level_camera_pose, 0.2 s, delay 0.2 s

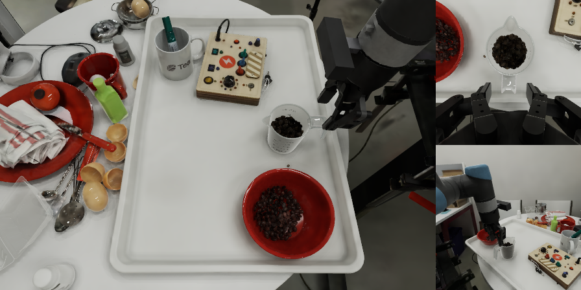R 204 438 295, -14 99 0, 0 0 100, 50. Camera 568, 0 89 45, 100 0 0
R551610324486599500500500600050

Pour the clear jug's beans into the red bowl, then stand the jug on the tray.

R552618324486599500502500600050
